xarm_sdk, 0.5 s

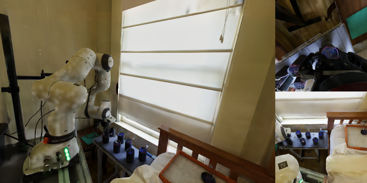R 318 265 -94, 0 0 -100, 26 96 0, 62. Camera -13 -613 556, 59 78 -22, 81 -58 7
arm.set_servo_cartesian([317.9, 265.3, -94.0, 179.9, -0.1, 164.8])
arm.set_gripper_position(597)

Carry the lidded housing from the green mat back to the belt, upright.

arm.set_servo_cartesian([317.9, 265.2, -92.8, 180.0, -0.1, 164.8])
arm.set_gripper_position(850)
